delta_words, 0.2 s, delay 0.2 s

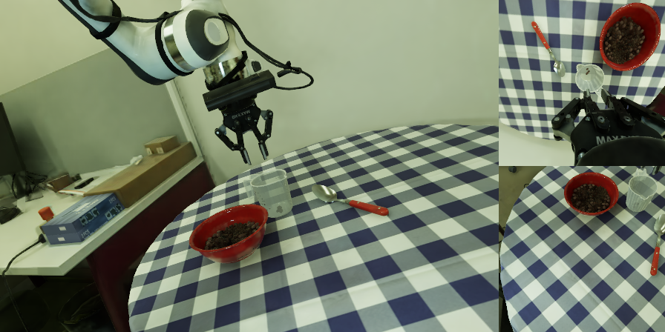R -57 216 728, 0 100 0, -99 0 -11, 33. Camera 348, -10 30 95, 95 32 0

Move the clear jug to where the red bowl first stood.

R right 29 down 7 near 9 tipleft 3 close 1
